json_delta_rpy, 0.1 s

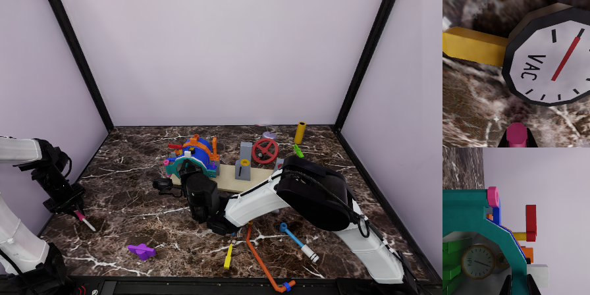R 321 106 148, 94 34 1, 0 -2 100, 13. L 216 460 21, -14 -17 -98, 83 -56 -2, 14. Camera -173 -25 634, 76 3 -65, 2 -100 -2

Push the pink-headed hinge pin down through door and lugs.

{"right": {"grip": 0.00}, "left": {"position": {"x": 13.1, "y": -3.5, "z": 12.0}, "rotation": {"roll": 0.3, "pitch": -3.1, "yaw": -2.4}, "grip": 0.00}}
